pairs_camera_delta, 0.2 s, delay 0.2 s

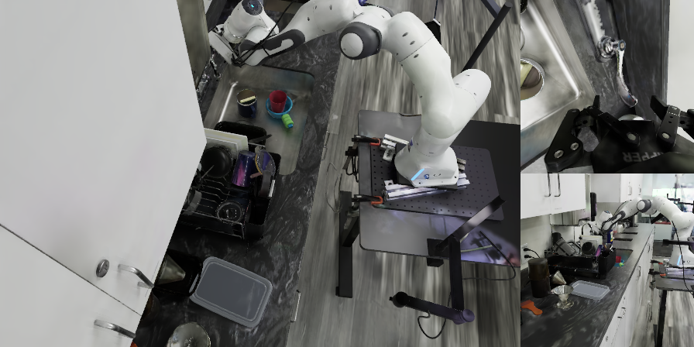R -178 -496 1553, -44 17 88, -71 -67 -22, 88. Camera 1187, 0 -50 -86

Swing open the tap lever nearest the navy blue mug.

position x=+2 y=+1 z=-1 rotation rx=-0.2 ry=+0.1 rz=+0.0 grip=-1
